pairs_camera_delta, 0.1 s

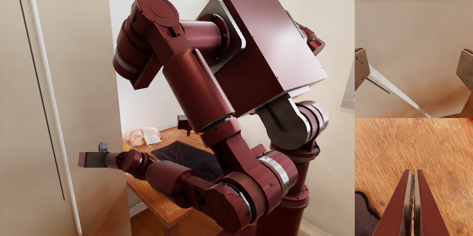R 66 97 1316, -5 72 70, 99 -5 12, 0. L -279 143 743, -60 14 79, 80 13 58, 74. Camera 586, 0 -94 -34

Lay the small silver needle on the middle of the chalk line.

R: position x=-1 y=-1 z=-1 rotation rx=-0.2 ry=-0.4 rz=+0.0 grip=-1 | L: position x=+0 y=+0 z=+0
